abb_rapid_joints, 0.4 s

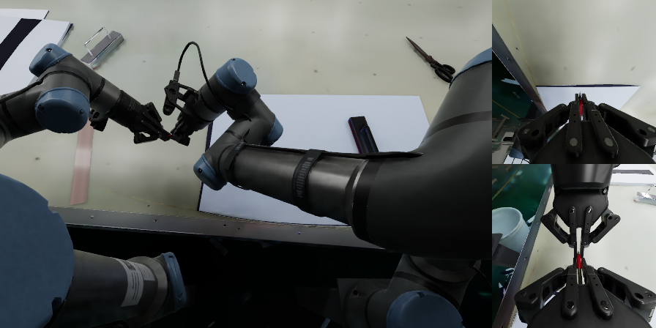R joints -37 -117 -105 -14 112 -29, 454 214 145, 2 64 -77, 100 -3 0, 12. L joints -67 -92 -120 -72 63 -63, 455 246 136, -2 -50 -87, 100 -4 0, 9. Camera 74 2 748, 43 0 -90, 1 -100 0
T_ROB_R: MoveAbsJ [-37.3,-116.8,-104.5,-14.4,111.7,-29.2], vmax, fine, tool0;
T_ROB_R: g_MoveTo 11.9;
T_ROB_L: MoveAbsJ [-67.5,-91.6,-120.1,-72.0,63.4,-62.6], vmax, fine, tool0;
T_ROB_L: g_MoveTo 9.3;

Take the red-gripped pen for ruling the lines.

T_ROB_R: MoveAbsJ [-37.2,-116.7,-104.7,-14.1,111.5,-28.6], vmax, fine, tool0;
T_ROB_R: g_MoveTo 0.0;
T_ROB_L: MoveAbsJ [-67.5,-91.5,-120.0,-72.0,63.3,-62.6], vmax, fine, tool0;
T_ROB_L: g_MoveTo 5.2;
